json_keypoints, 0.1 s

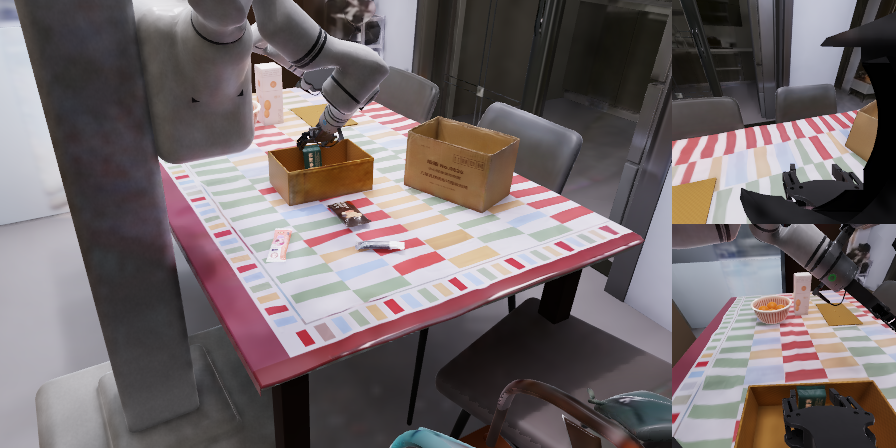R 323 176 105, 5 76 -65, 100 -7 -1, 56. L 527 304 151, 78 -25 -57, -29 -96 2, 62. Camera -262 -1012 622, 42 76 -49, 88 -48 1
{"right": {"points": [317.5, 85.0, 182.7, 284.9, 178.6, 105.1, 361.1, 173.4, 104.4]}, "left": {"points": [433.0, 334.5, 219.3, 515.0, 265.1, 151.9, 539.0, 343.4, 150.3]}}

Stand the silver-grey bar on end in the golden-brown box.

{"right": {"points": [325.8, 57.4, 207.0, 288.4, 135.0, 116.4, 358.2, 137.6, 116.8]}}
